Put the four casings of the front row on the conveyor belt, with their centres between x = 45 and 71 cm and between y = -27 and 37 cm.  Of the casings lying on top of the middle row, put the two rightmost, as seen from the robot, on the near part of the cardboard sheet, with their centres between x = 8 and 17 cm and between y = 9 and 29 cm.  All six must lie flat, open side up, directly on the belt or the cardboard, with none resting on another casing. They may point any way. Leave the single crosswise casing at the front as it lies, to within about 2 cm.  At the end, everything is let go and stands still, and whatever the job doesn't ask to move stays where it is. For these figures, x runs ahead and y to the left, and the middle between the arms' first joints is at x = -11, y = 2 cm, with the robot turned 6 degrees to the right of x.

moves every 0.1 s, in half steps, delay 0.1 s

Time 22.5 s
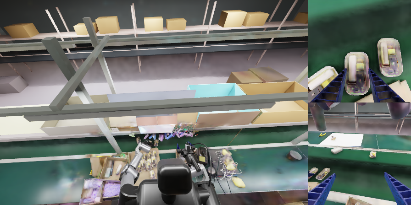C546 R560777383480526594598498521104e590769254 L476835409513581557598500478048e446756312

hold
hold
hold
L500502498500500500514
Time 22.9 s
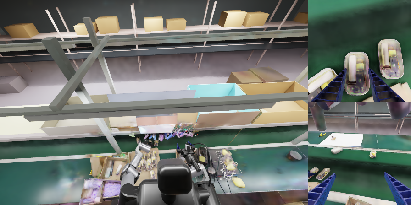C546 R560777383480526594598498521104e590769254 L476836409513581557598500478048e447756312

L500500498500500500511
L500480494500500500508
L498456494
L500446470502496500500
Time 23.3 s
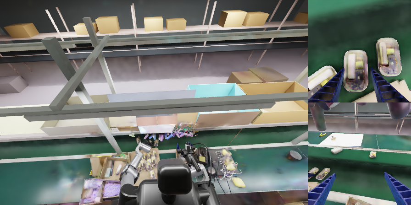C546 R560777383480526594598498521104e590769254 L476834408513582556598500478058e445757310

L503448446502492500500
L513468407504486498500
L517486381506480498500
L524500363500480498500
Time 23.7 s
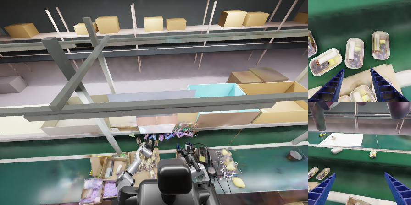C546 R560777383480526594598498521104e590769254 L476826394507581559599501488058e438763299

L526496367498480498500
L523496369492480500500
L522498365486480499500
L521498369480480497500
